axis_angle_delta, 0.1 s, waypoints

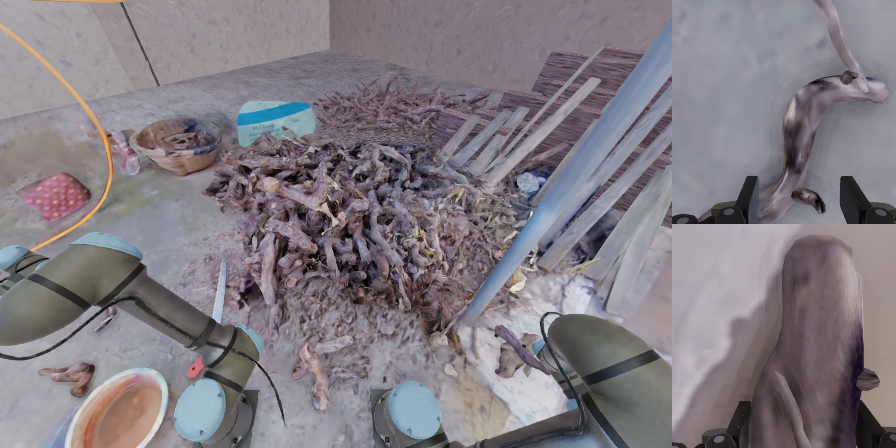R -10 -933 32, -14 -33 -94, -31 -88 35, 66. L 373 871 165, 6 -9 -99, -83 54 -10, 56. Camera -114 -67 1073, 70 0 -71, 0 -100 0

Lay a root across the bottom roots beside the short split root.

right position: 0.0 0.0 4.0; rotation: -0.51 -0.79 0.34 0.1; gripper: 2.6
left position: -0.1 -0.1 -0.1; rotation: 0.08 0.15 0.99 0.1; gripper: 5.6
